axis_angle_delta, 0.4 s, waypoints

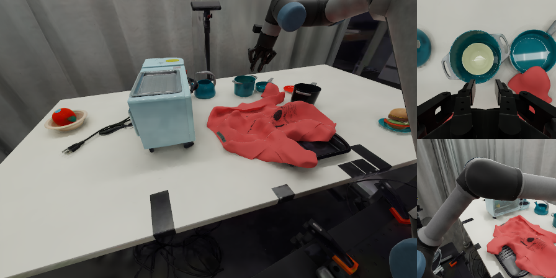R 845 -165 154, 27 7 -96, -23 -96 -14, 29. Camera 145 386 407, 72 -29 -63, -40 -92 -4

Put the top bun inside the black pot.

position: -17.6 -9.7 0.1; rotation: -0.57 -0.21 -0.80 26.8; gripper: 5.4
